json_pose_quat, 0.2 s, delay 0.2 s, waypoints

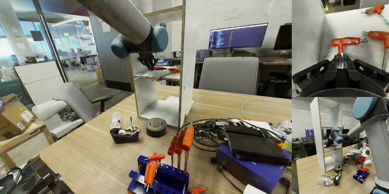R 740 109 353, 56 14 -81, 4 -99 -14, 10. Camera 123 -280 496, 74 53 -42, 55 -83 -8
{"arm": {"position": [0.740, 0.109, 0.353], "rotation": [0.074, -0.952, 0.001, -0.296], "gripper": 0.010}}

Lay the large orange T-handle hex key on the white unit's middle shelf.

{"arm": {"position": [0.738, 0.108, 0.345], "rotation": [0.074, -0.952, 0.002, -0.297], "gripper": 0.000}}
